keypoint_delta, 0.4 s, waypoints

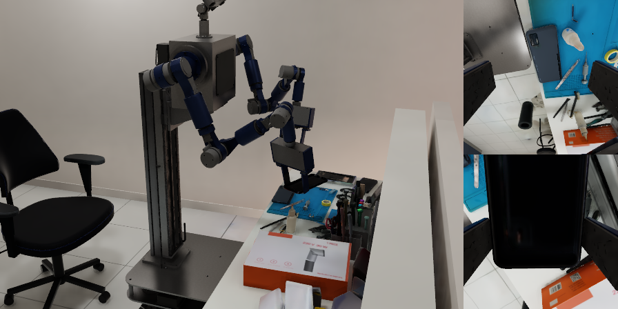R 233 699 1589, 18 97 16, 68 -1 -74, 79. L 253 670 1949, -12 98 -18, 86 1 -51, 86. Base. Camera 876, 0 34 94, 100 0 0

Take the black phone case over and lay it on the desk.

R511500653489501488496501527 L500500500504500497496500502 B500500500
